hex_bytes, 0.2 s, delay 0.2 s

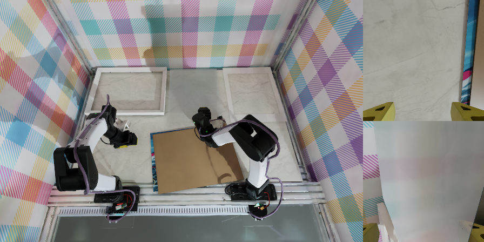R 96 906 549, 2 49 87, 5 87 -49, 61. L -265 878 375, 34 94 0, 94 -34 3, 45. Camera 951, -2 87 50, 100 2 0

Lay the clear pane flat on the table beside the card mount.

8578837537748267E343F800800800800800800849
